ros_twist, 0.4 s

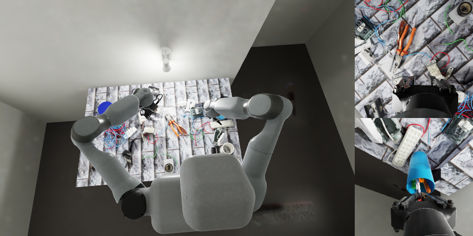R 523 -319 190, 33 -51 -80, 81 58 -4, 11. L 489 185 166, -6 -7 -100, -77 64 1, 38. Camera 53 41 1354, 33 -1 -94, -7 -100 -1

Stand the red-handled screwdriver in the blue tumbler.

right_twist: {linear: {x: -0.001, y: 0.000, z: -0.045}, angular: {x: -0.01, y: 0.01, z: -0.01}}
right_gripper: {position: 0.024}
left_twist: {linear: {x: 0.000, y: 0.000, z: 0.000}, angular: {x: 0.00, y: 0.00, z: 0.00}}
left_gripper: {position: 0.039}
